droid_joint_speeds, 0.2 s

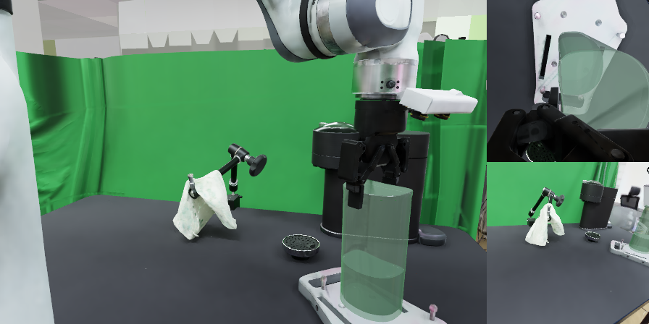R joints -36 1 0 -133 0 132 -90, 407 -292 220, -2 0 -100, -80 59 2, 78. Camera -127 -261 388, 92 33 -20, 33 -94 0

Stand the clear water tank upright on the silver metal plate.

[0.00, 0.04, 0.00, -0.02, 0.00, 0.07, 0.01, 0.55]
